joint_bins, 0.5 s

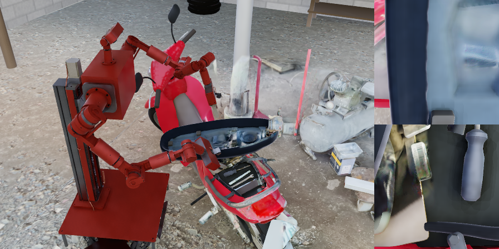R joints 134 -90 -106 -65 32 65 -5, 568 -92 717, 55 48 -68, 42 -87 -28, 81. L joints -149 -89 -57 79 -22 -114 139, 522 191 838, 29 4 -95, 13 -99 0, 85. Camera 548 -1556 1937, -9 82 -56, 99 11 0

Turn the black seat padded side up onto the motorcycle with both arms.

112 128 136 117 141 127 134 222 131 113 130 133 148 129 125 231
